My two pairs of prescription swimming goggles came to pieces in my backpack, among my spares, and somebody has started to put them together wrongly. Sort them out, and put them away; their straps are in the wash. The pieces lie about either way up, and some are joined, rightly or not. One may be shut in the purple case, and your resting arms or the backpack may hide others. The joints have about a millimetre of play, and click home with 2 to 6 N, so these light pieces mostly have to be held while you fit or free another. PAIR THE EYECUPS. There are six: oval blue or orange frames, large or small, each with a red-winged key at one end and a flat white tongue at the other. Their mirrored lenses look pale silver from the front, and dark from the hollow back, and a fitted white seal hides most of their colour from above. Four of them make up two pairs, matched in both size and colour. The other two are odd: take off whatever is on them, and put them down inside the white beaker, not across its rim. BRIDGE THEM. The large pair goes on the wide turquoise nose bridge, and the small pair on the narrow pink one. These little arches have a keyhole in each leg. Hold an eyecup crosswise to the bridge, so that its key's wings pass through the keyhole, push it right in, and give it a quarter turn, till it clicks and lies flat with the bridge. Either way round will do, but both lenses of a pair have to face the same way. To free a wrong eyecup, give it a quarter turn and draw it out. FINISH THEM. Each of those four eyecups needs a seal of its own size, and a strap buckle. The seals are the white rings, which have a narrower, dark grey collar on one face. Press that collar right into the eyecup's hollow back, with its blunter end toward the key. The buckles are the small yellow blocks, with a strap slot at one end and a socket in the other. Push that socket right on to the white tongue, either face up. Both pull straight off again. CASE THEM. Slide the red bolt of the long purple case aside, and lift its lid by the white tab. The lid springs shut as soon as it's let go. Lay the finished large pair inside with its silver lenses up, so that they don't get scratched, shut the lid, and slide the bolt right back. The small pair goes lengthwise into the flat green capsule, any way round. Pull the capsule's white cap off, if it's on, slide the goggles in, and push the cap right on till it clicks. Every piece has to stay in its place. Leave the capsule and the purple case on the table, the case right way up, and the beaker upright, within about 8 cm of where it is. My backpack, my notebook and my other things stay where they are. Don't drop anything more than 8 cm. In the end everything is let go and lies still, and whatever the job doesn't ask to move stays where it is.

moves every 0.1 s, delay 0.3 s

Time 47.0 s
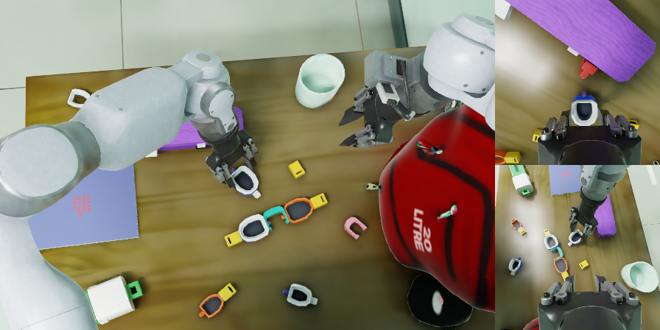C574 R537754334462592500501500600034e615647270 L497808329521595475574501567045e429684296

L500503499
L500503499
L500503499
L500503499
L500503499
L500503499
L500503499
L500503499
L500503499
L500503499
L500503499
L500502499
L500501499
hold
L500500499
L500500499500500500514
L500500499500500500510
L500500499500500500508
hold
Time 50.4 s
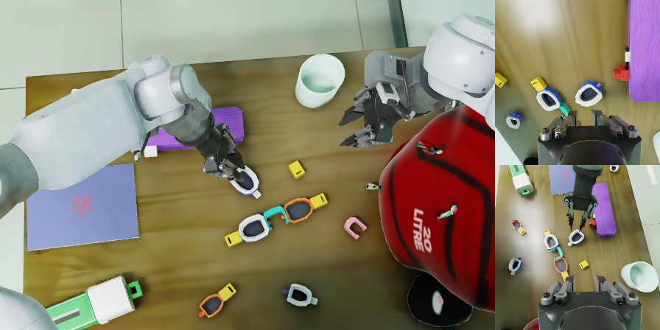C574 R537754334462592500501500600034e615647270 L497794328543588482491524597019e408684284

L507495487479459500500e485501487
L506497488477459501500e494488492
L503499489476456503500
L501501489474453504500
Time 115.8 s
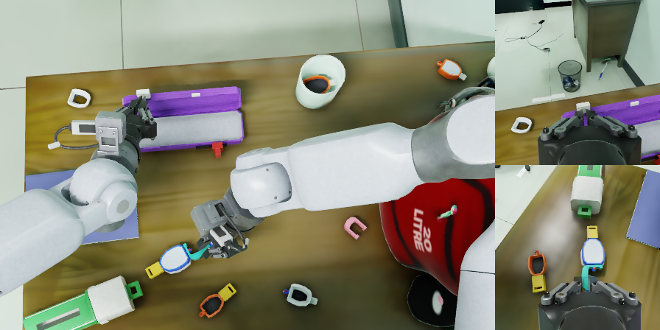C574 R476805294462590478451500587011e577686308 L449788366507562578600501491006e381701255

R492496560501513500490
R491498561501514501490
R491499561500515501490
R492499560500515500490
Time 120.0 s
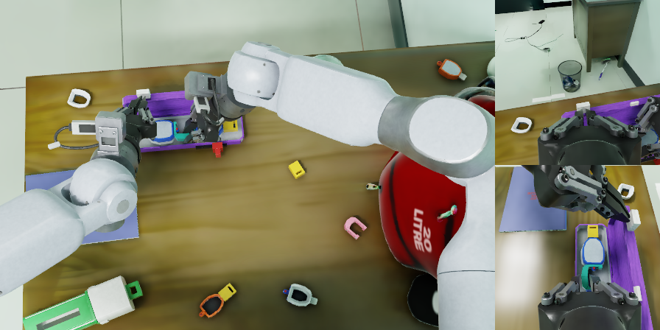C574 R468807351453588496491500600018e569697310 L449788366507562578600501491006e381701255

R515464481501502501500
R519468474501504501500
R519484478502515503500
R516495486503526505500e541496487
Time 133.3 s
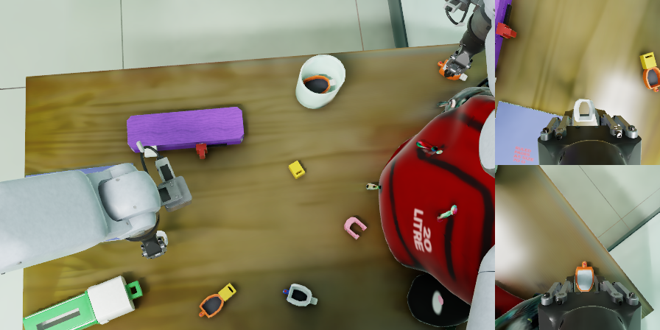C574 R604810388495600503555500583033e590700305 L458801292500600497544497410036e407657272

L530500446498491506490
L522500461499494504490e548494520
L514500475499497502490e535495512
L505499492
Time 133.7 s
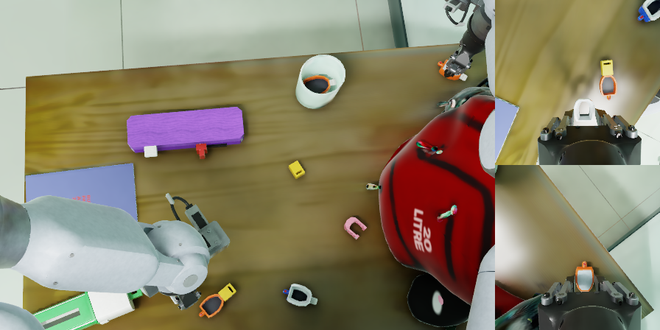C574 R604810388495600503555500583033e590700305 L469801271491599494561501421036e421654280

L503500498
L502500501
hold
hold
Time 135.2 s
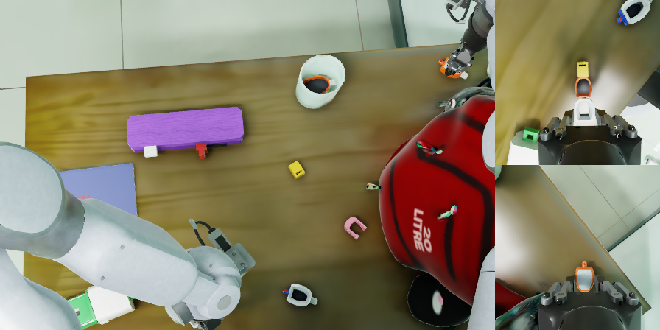C574 R604805388495600503555500584033e591696305 L475802267490599493563501422036e433654287

L505508504e496516507
L502507501
L500507500
L499508501
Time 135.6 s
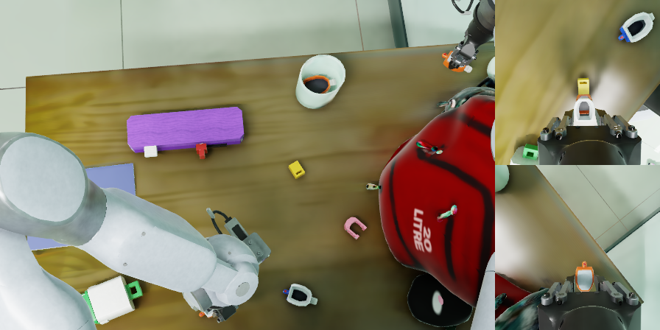C574 R603801388495600503555500584033e591692305 L480805271490599493563501422036e436658290

L499507501
L499506501e495512504
L499504501e494509502
L499503501
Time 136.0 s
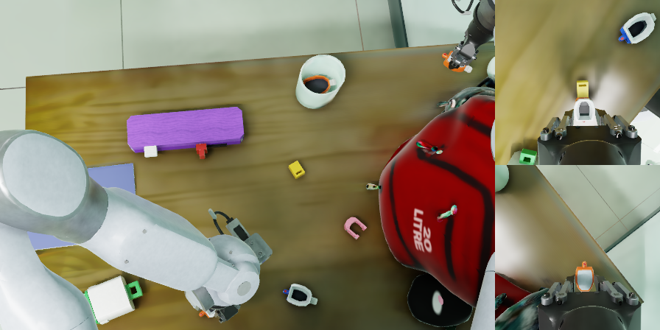C574 R603801388495600503555500584033e591692305 L480808270490599493563501422037e436661291

L499503501
L499503501
L499502501
L499502501
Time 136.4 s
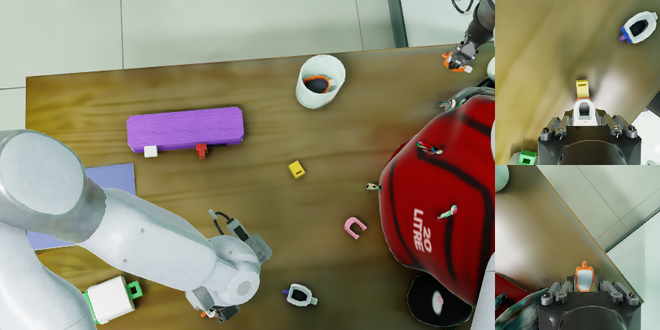C574 R603801388495600503555500583033e591692305 L480808270490599493563501422036e435663292

L499502501
L499502501
L499502501
L499502501
L499502501
L499502501
L499502501
L499502501
L499502501
L500501501
L500500501
L500498501499499502490
L501497501498498503490
L501497502497498504490
L500498503496498505490
L501500504497498504490e506506504
L501502504499498503490e501509504
L501504501
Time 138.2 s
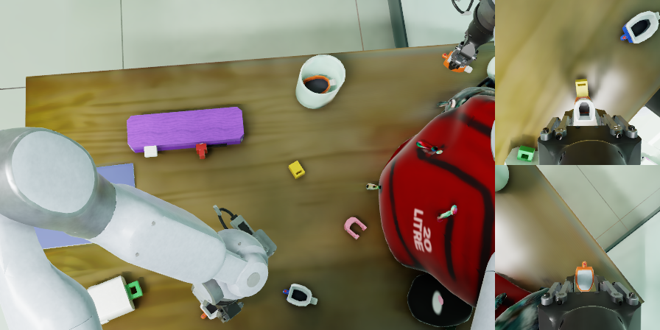C574 R603801388495600503555500583033e591692305 L480807270484598487565500424036e438663293

L500505501
L500504501
L500505501
L500505501
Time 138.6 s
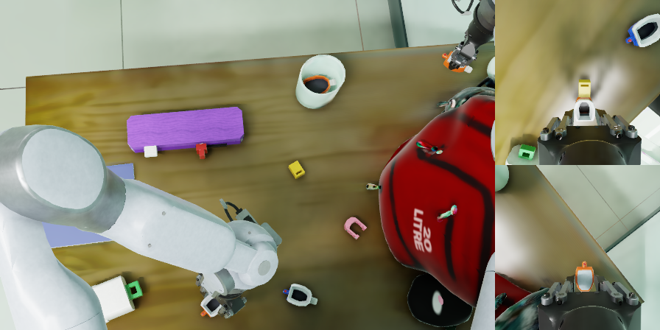C574 R603801388495600503555500583033e591692305 L481808270482597486566501425036e440665294

L500504501e496507502
L499502500e495505501
L499502500
hold
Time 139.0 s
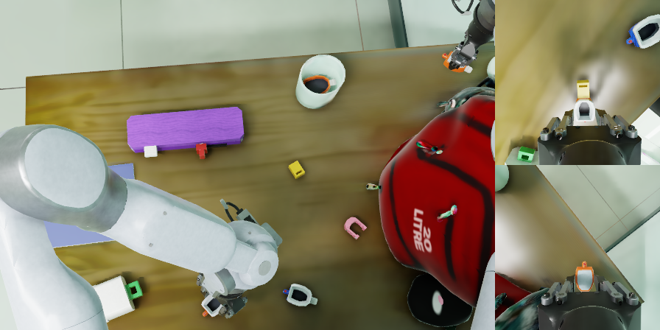C574 R603801388495600503555500583033e591692305 L481809271482597486566501425037e439666294

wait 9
L499502500
L499503500
L499503500
L499504500
L499504500
L499503500
L499503500
L499503500
L499503500
L499503500
L499503500
L499503500
L499503500
L499503500
L499503500
L499503500
L499503500
L499502500
L500501500
L500500500
L500499501
L500499501500500500514
L500500500500500500510
L500500501500500500508
hold
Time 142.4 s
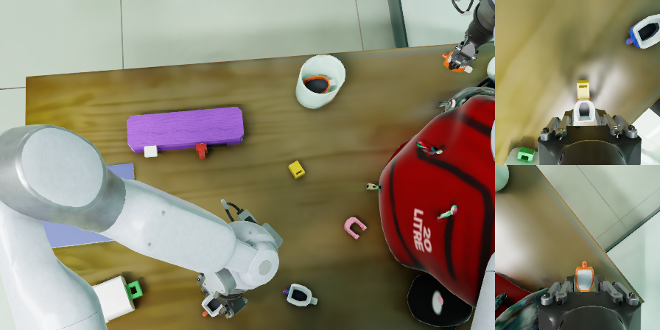C574 R603801388495600503555500583033e591692305 L481809270482597485566501425037e439667295

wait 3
L501493501
L503486502
L515481509502500498500
L524479515504499496500e498488494
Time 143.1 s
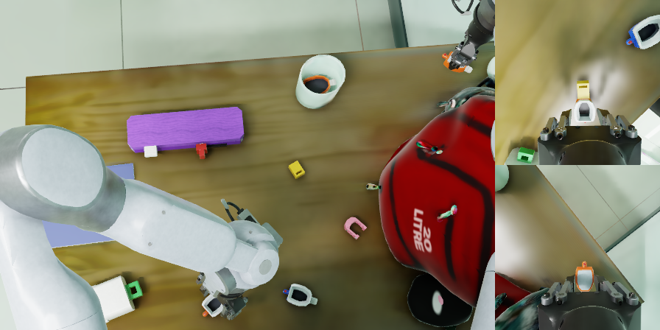C574 R603801388495600503555500583033e591692305 L481808271482597485566501425045e439666294

L539487522507499493500e502499500
L550496527509498491500
L555502528509498490473
L555503528509498490473e505527511
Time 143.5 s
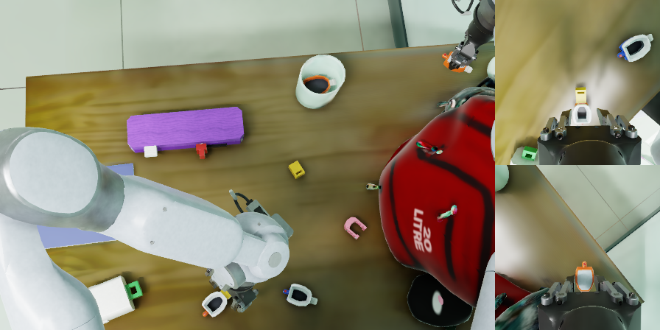C574 R603801388495600503555500583033e591692305 L490801277487599491567502426045e440663293

L555503528509498490481e501536513
L558503526509497488495
L557503527509497489500
L556503527509498490500e508543510
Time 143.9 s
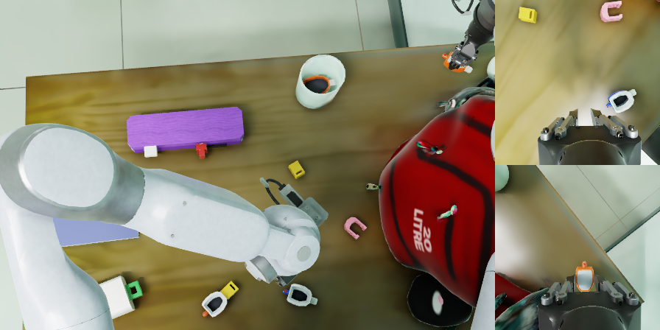C574 R603801388495600503555500583033e591692305 L512802289501600504570503428019e443670296

L549503525508498491500e502549509
L543504517505497491500
L526502511504498495500
L512501505e498523501
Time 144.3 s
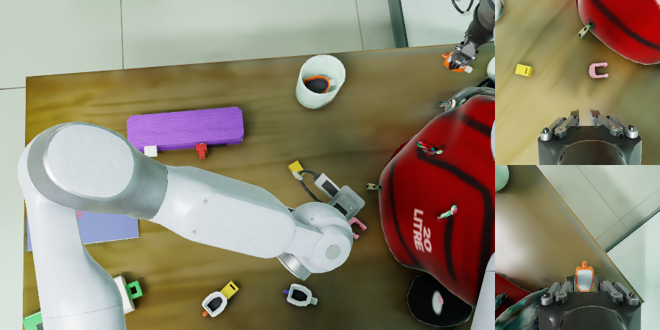C574 R603801388495600503555500583033e591692305 L534803300515597518572502431018e447683300

L504500502e493520501
L503501499
hold
hold
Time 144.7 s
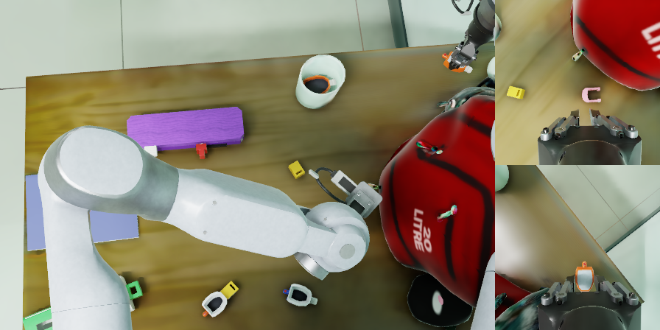C574 R603801388495600503555500583033e591692305 L541804304518596522573502432018e448692301

hold
L503503504
L507505508
L511510511e504519501
L513515514e506525500
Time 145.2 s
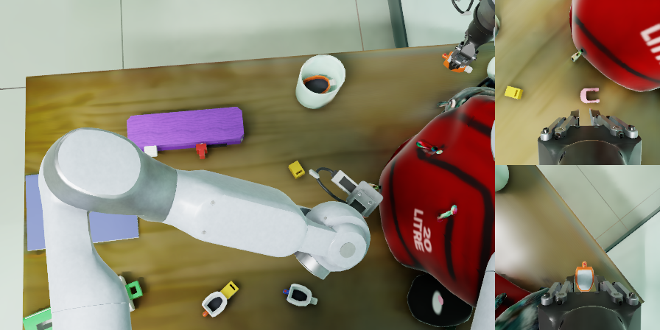C574 R603801388495600503555500583033e591692305 L541804304518596522573502432018e448695301

L510516509
L506514505
L502509501
L500504500e498507499
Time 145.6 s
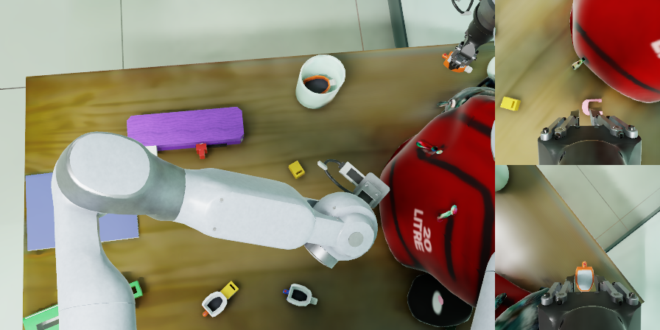C574 R603801388495600503555500583033e591692305 L546809309519596522573502432018e450700302

Le498505499
hold
hold
hold
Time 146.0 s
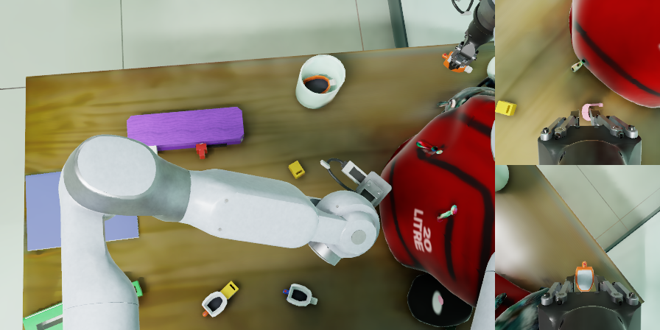C574 R603801388495600503555500583033e591692305 L546811309519596522573502432018e451703302

L500500500500500499481
L500500500500500499481
L500500499500500500490
L501500498500500500490
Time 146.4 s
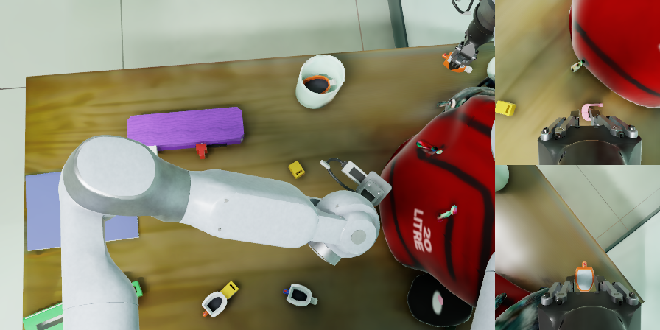C574 R603801388495600503555500583033e591692305 L546811310519596522573501432011e450703301

L501500498500500500490
hold
hold
hold
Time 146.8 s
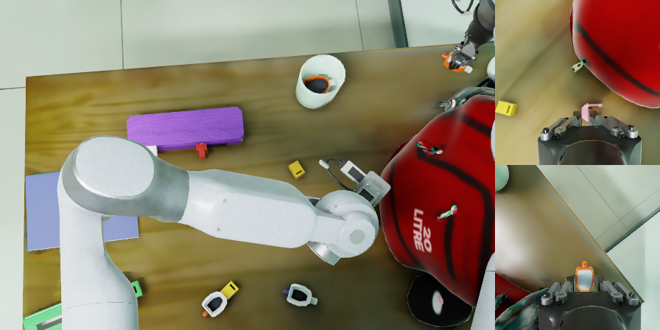C574 R603801388495600503555500583033e592691305 L546811310519596522573501432011e450703301

hold
R492500495500501500490 L500493500
R484500490 L500486500
R465500479500502501490 L492474504501502498490
R452501471500504501490 L483468507502503497490
R441501464499503501490 L466472511505507494490
R440501463499503501490e490464494 L455479511506510492490
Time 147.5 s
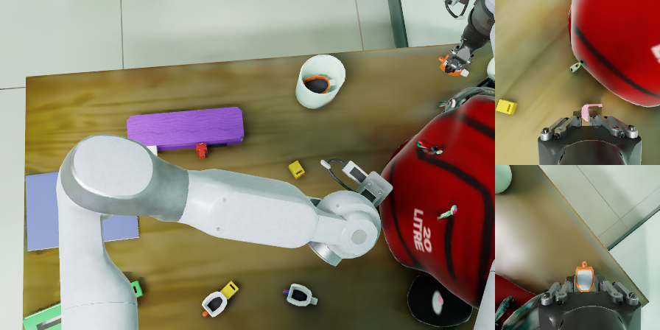C574 R599801385497600505558498582033e592684303 L545806309520596522573500431011e445701300

R441501463499503502490e484468496 L443486510505510492490
R447501462498502500490 L444487510505511492490
R448502462498503500490 L442488510505511492490e430475456
R443501464499503500490 L442487511505511492490e438471450
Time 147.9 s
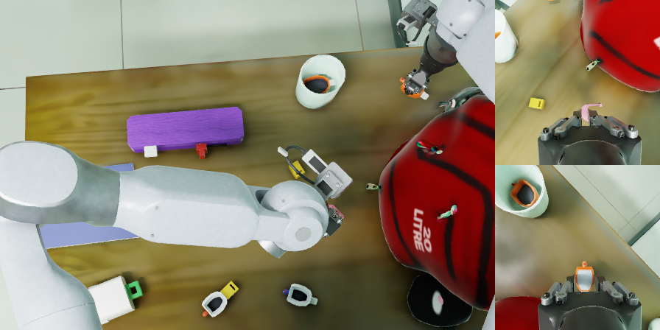C574 R575802372495600505563499578033e592671300 L530796314534591526563499423011e422694293

R442500464500503500490e468477500 L440487513506510492490
R442500464500503501490e460477501 L441488514506510492490
R450501465500503499490 L441488513505510492490
R451502465499503499490 L440487517505509492490
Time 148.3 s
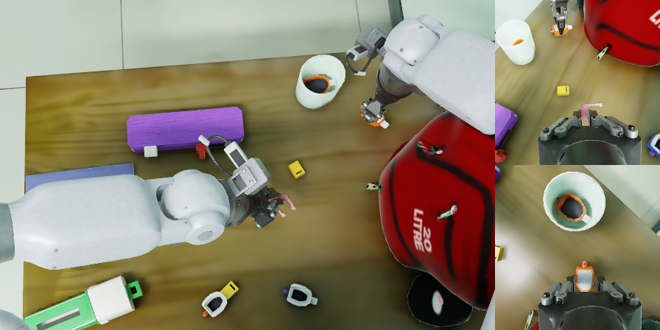C574 R553803357495600504568500573033e585663299 L508790318550583526548498412011e396687273

R444500465499502500490 L443488517505508492490
R444500465500503501490 L445490517506507493490
R445501466500503501490 L461494513504504495490
R447501466500503500490 L475497510502502498490
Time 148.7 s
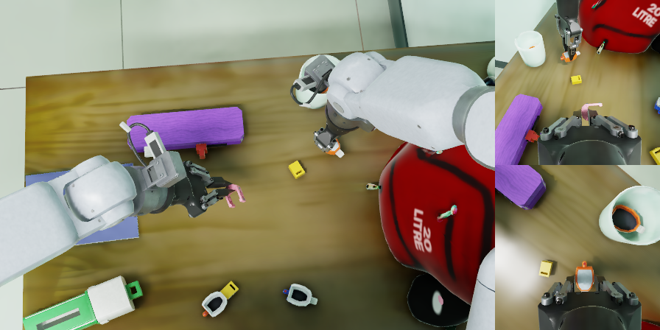C574 R533803343497600504573499569033e572658299 L486785322564573521532500405011e381686253

R457506474e492514508 L489498505
R467511479500501500490e504524512 L494499504
R481516486 L497500501
R490515493 L497500501
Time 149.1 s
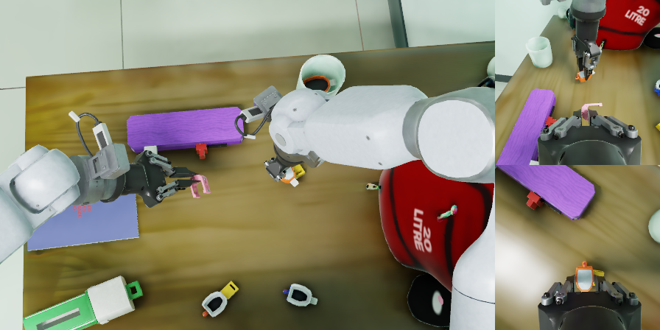C574 R514804331497600506575498566033e563658300 L476783325569569521527502404011e377687245

R498509501e516520507 L498500501
R500504502e522520507 L499500500
R496501500499501501514
R496500500500500501508
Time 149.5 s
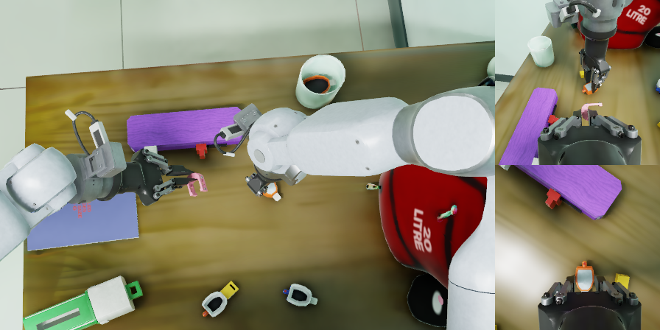C574 R510810327498600505576499565033e564665303 L475783325569570521527502404011e377687245

R498499501500500500506
hold
hold
hold
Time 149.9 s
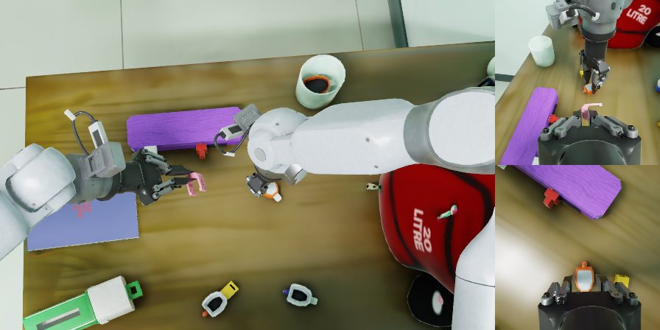C574 R509810327497600504577500564040e568669305 L475783325569570521527502404011e377687245

hold
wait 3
R500493500500500500511
R500486500500500501511
R497479495503497504508e525492494
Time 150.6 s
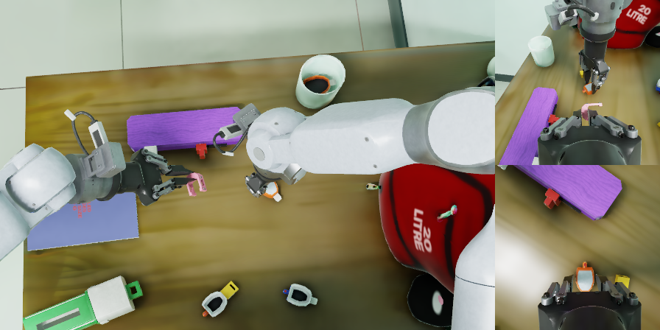C574 R509810327497600504577500564040e569668304 L475783325569570521527502404011e377687245

R494477487506494508500e534492492
R488486473509489514500
R486495465511485518500
R486501454510480521500
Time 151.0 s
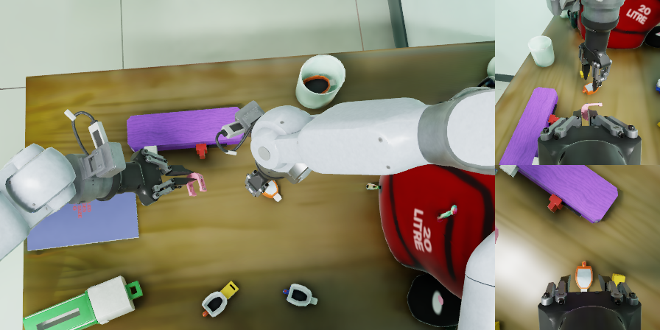C574 R508803326491599509574501567050e577667303 L475783325569570521527502404011e377687245

R487504451509477521500
R488505450506474521500
R488505452505471521500
R491505457504470518500
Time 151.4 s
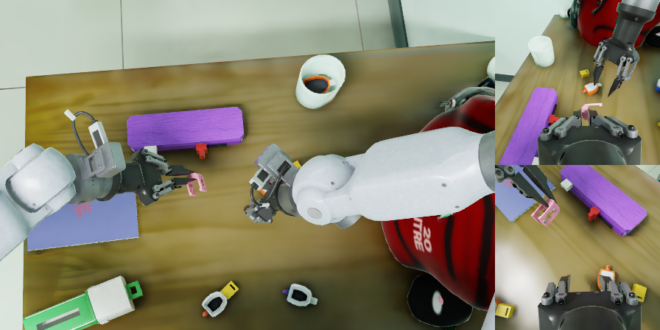C574 R501801314458588520551505586050e593669299 L475783325569570521527502404011e377687245

R491505459503469516500
R490505466502467515500
R492506468501467513500
R491505472501466511500
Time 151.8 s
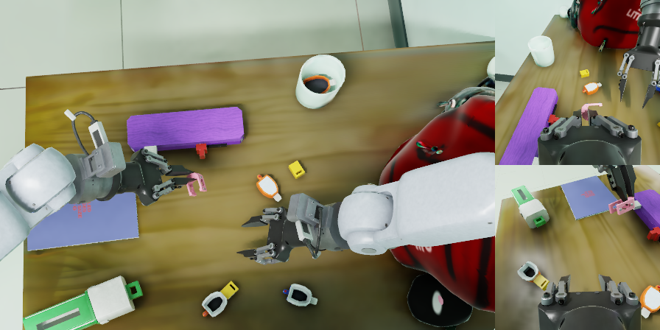C574 R494801296429570498505507600050e600677298 L475783325569570521527502404011e377687245

R491505473500466510500
R490503479501470508500
R491504481501473507500
R494502488500483505500
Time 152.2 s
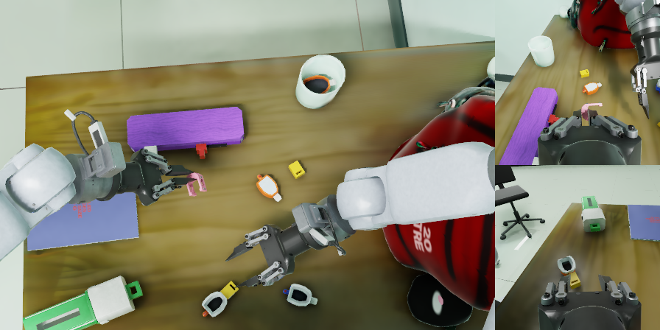C574 R490802281428557460454504589050e594684303 L475783325569570521527502404011e377687245

R497503496500492502500e502516501
R500501498500497500500e509511498
R498499500
hold
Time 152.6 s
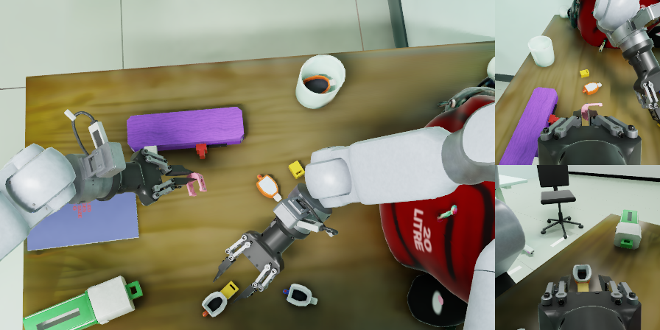C574 R487803276438553442432500573050e585689307 L475783325569570521527502404011e377687245

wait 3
R500505498
R498510497
R494516494
R492520492501499500500e498523501
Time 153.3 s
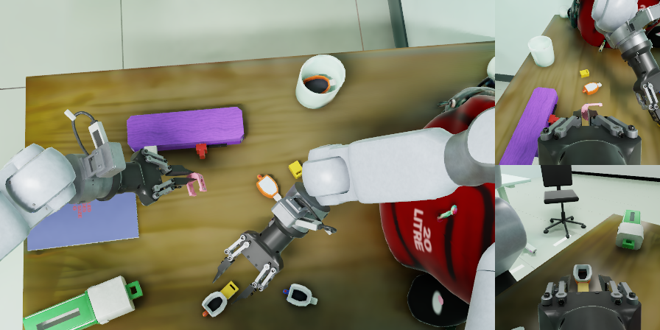C574 R487803276438552442432500573050e586693306 L475783325569570521527502404011e377687245

R493515492e500521500
R492508494
R495503498
R498501499
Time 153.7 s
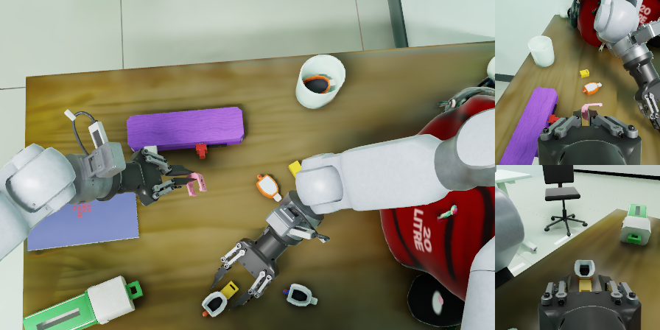C574 R484810272438553441431500572050e585698307 L475783325569570521527502404011e377687245

hold
hold
R500501501500500500460
R500500501500500500460
